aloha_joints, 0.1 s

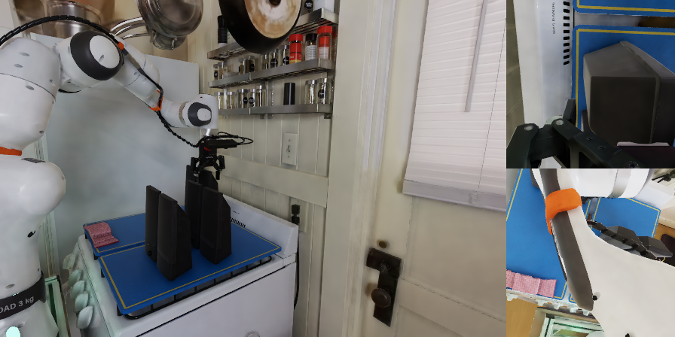R joints 46 27 -25 -93 12 117 -74, 612 282 200, 0 0 -100, -100 -2 0, 87. Camera 72 -646 444, 63 75 -17, 77 -64 3
[0.798, 0.470, -0.433, -1.630, 0.205, 2.047, -1.296, 1.00]

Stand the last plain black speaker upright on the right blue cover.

[0.794, 0.465, -0.430, -1.633, 0.206, 2.046, -1.297, 0.95]
